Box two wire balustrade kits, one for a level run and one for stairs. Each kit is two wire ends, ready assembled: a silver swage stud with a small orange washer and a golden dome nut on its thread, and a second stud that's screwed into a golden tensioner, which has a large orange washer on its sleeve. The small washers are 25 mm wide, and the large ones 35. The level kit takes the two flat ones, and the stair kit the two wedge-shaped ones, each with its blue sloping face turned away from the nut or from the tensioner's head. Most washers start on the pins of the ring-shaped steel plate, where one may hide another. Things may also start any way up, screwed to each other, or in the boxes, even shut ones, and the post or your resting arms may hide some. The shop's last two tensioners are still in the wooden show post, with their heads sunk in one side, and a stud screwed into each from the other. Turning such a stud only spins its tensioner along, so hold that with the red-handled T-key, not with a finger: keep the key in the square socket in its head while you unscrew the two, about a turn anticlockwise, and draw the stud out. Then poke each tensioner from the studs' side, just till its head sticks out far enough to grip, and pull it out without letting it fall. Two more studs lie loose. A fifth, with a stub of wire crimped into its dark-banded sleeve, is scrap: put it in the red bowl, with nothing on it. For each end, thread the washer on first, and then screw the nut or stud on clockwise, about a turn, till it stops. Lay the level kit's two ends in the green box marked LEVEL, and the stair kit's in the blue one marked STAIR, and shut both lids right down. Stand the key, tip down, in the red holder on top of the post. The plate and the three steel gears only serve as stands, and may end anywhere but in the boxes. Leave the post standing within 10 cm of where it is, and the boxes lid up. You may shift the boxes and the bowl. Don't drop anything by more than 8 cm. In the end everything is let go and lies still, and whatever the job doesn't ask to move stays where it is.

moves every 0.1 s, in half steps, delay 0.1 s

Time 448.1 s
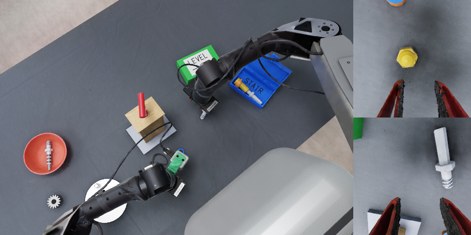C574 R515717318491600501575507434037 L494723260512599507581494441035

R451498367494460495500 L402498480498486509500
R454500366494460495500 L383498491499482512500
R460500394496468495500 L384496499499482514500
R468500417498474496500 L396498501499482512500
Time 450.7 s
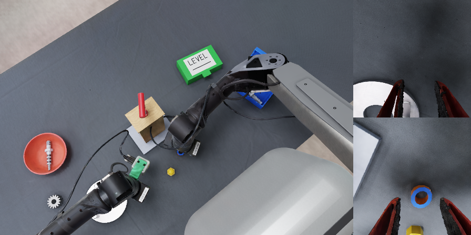C574 R504728284498600494593500465037 L467723256503600507588501453035

R499528492
R500516493
R501508496
R500504497499500502474
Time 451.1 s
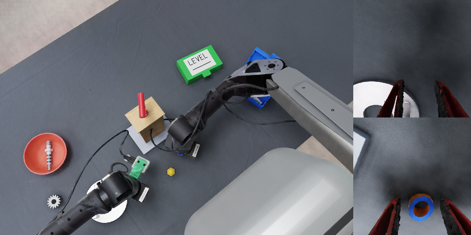C574 R504732283499600494594499465037 L467723256503600507588501453035

R500504497499500502474
R500504497499500502484
R500504497499500502488
R500504497499500502488
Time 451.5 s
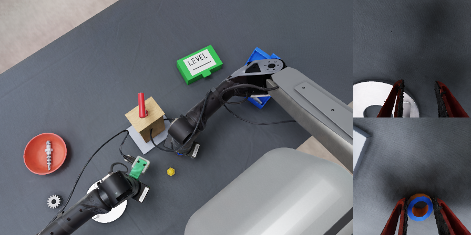C574 R503732283498600494594500465024 L467723256503600507588501453035

R501504496499500502488
R502472497
R503440500500502500490
R502448507
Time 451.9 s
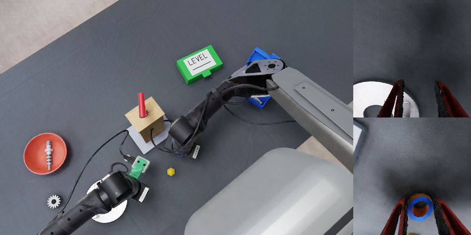C574 R504730281498600491594499465024 L467723256503600507588501453035

R494470521
R498490516
R501494508
R502496507
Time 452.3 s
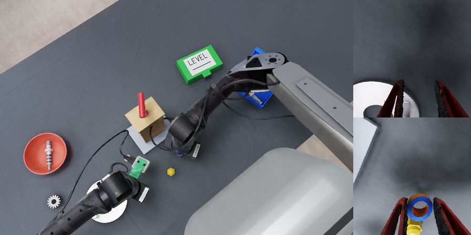C574 R503725282496600492594501465024 L467723256503600507588501453035

R502496507
R502496504
hold
hold
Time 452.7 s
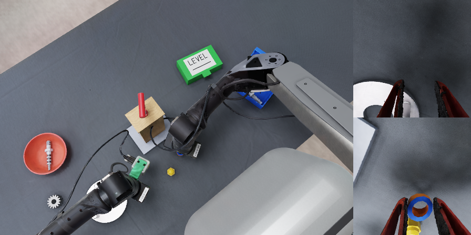C574 R504725282497600493594500465024 L467723256503600507588501453035

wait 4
R495484491487510497490 L508490493514504488500
R489470481471520495490 L514482488530510478500
R477458475455532496490 L508472473544510469507
R472458471445542493490 L502470464552506465507
R473462466439548491490 L503466454555504464500
